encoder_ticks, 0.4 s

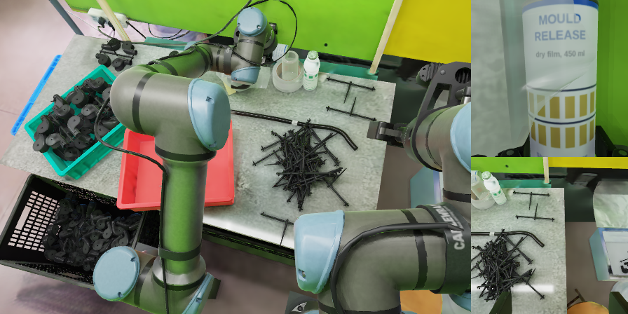R joints -72 -54 -112 -79 83 15, 367 -287 412, 46 1 -89, 1 -100 0, 88. L joints -90 -137 -82 -25 88 -88, 824 93 18, 46 -1 -89, 89 -3 46, 60. Camera 62 -150 957, 33 24 -91, 29 -95 -15
1223,1438,774,1147,2998,2219,88,1028,494,1114,1764,3046,1043,60

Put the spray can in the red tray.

1223,1438,774,1147,2998,2219,88,1028,510,1114,1754,3046,1042,19
